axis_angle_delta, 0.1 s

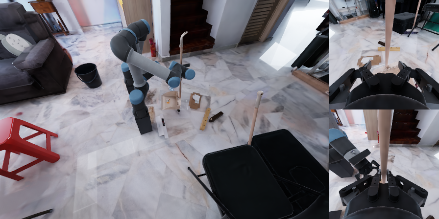R 463 -141 555, 19 81 -55, 98 -18 7, 17. L 435 -81 406, 59 -50 -64, -68 -74 -5, 85. Camera -18 -997 1227, 21 59 -78, 93 -36 -2

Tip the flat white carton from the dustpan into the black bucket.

right position: -0.4 2.0 0.3; rotation: 0.06 -0.04 1.00 3.2; gripper: 0.0
left gripper: 8.5
